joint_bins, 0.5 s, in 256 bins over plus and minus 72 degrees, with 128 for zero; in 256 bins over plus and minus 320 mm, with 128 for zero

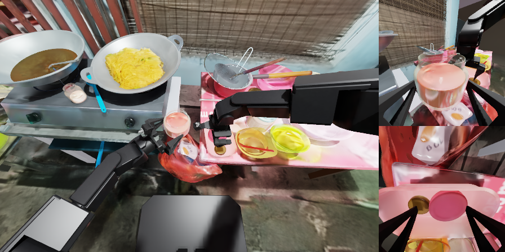R joints -63 24 106 -77 -53 28 56, 502 -101 -70, -3 -1 -100, 100 9 -3, 96. L joints -1 -24 -24 88 16 -28 14, 491 84 15, 65 -76 0, -76 -65 0, 97. Torso joints 80. Base. Camera 218 27 491, 51 -1 -86, 0 -100 1

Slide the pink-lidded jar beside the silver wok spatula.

109 136 115 112 104 139 152 247 138 142 122 113 120 132 128 192 128 128 128 128
